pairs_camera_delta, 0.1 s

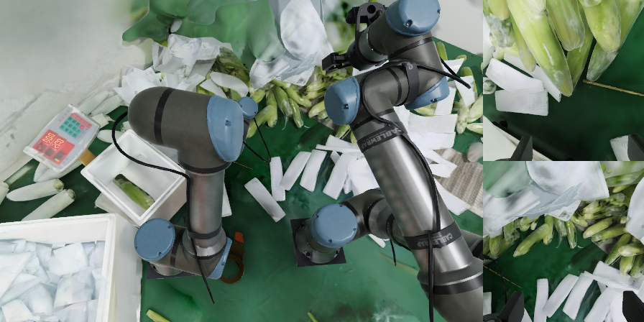R 282 -255 794, -3 -3 100, 100 -9 3, 88. L -109 -106 1215, -40 22 89, 89 34 32, 85. Camera 1270, -1 -46 -89

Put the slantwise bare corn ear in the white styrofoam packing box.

L: position x=+87 y=+31 z=+34 rotation rx=+1.3 ry=+2.1 rz=+10.2 grip=+1
